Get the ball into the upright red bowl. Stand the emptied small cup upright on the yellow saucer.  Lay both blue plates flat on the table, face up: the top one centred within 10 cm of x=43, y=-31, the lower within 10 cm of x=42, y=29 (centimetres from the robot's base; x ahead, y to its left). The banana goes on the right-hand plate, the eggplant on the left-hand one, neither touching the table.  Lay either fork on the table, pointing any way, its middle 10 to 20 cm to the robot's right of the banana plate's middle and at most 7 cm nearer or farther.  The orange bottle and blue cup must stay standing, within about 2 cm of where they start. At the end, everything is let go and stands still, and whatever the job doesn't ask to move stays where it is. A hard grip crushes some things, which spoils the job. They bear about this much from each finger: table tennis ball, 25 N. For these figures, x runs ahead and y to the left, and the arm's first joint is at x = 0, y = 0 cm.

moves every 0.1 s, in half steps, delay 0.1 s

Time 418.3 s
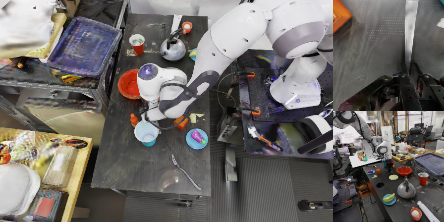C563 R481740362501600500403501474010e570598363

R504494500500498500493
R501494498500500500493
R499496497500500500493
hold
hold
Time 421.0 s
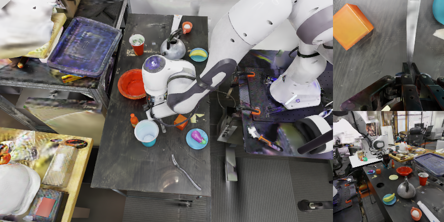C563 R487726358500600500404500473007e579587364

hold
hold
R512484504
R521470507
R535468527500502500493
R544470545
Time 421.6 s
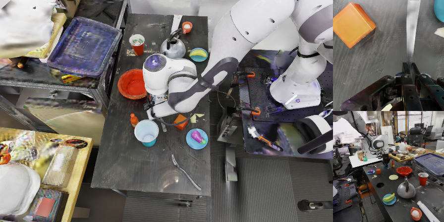C563 R488724359500600500404500473007e580585364

R560480580498504499493
R570488608500504500493
R579494631499504502493
R584496642497502505493
R588496647497502505493
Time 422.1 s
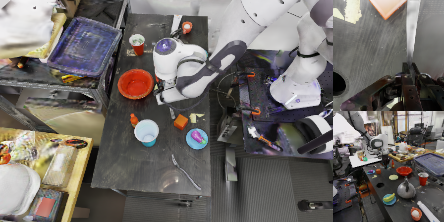C563 R500721376503600501402504478007e586579370

R590494648496502507493
R588494649496502507493
R585492650498502508493
R579492653498502508493
R573492655498502508493
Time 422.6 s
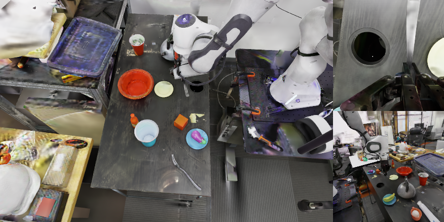C563 R518722404504600500402504483007e592573381

R566494660498502508493
R560494664500502509493
R553494667500502509493
R547496671500502509493
R539498673502504510493
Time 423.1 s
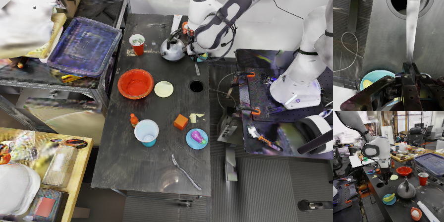C563 R533722434505600499401504487007e596571392

R534498679502504510493
R524504685503504508493
R519512694502502505493
R514530699502502501493
R510546703502502501493
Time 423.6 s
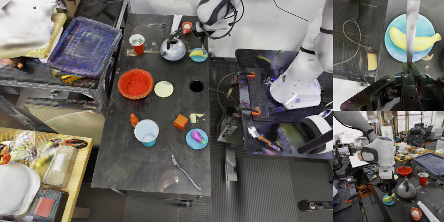C563 R544720465501600499400501492007e595573403

R503568677
R501584651500500500493
R493590605
R486590571
R478578543
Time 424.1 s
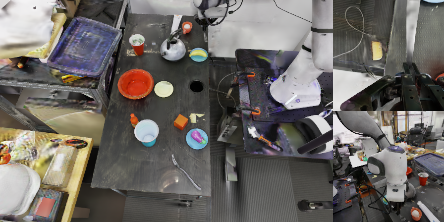C563 R549728491502600499400502495007e587583415

R475564530
R484548519502496505493e486534531
R492536512503498506493
R495524513503498506493
R496518516503498506493
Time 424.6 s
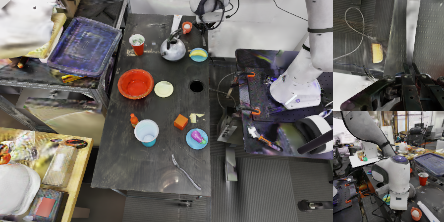C563 R549736491503600498400503495007e583588419

R494516517504498505493
R494514517506496505493
R494514517506496505520
R494514517504496505520
R495514513503498504519
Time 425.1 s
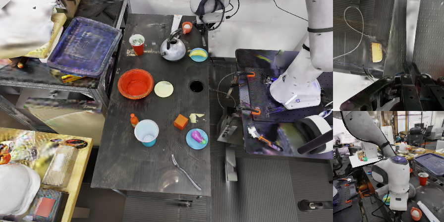C563 R549737492502600499400502495012e583589420

R496512512503498504509
R495508509
R495504506
R495500504
R495498502
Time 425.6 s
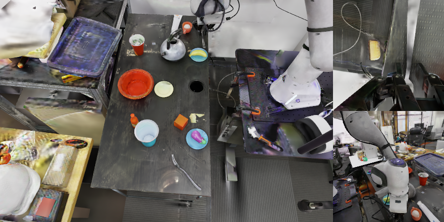C563 R549739493500600500400500494026e583590421

R496498503
hold
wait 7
R506478492498502499500
R513456484496504498500
R506440488488516498500
